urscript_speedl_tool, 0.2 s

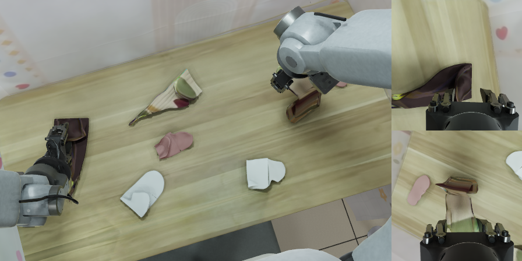R 210 1034 351, 10 98 16, -72 18 -67, 57. L -310 1155 245, -2 79 61, -3 -61 79, 51. Camera 1210, 0 98 21, 100 0 0

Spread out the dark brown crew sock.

speedl(in_tool([-0.195, -0.007, 0.119, 0.00, 0.00, 0.00]), a=5) # right
rq_move(207) # right
speedl(in_tool([0.000, 0.000, 0.000, 0.00, 0.00, 0.00]), a=5) # left
rq_move(114) # left
